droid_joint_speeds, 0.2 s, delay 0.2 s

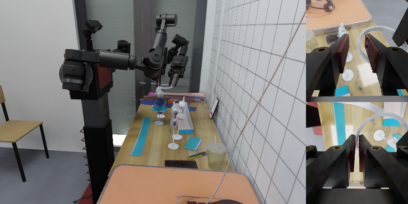R joints -4 81 70 -77 63 138 -15, 365 -63 330, 0 0 -100, 100 -1 0, 5. L joints 10 88 -81 -66 -77 93 37, 450 -64 339, -22 -79 -57, -96 27 0, 26. Camera 448 -1217 640, -9 93 -34, 99 10 0

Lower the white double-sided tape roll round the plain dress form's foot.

[0.00, 0.00, 0.00, 0.00, 0.00, 0.00, 0.00, 1.00, 0.01, 0.02, 0.01, 0.00, 0.01, -0.02, 0.00, 0.67]
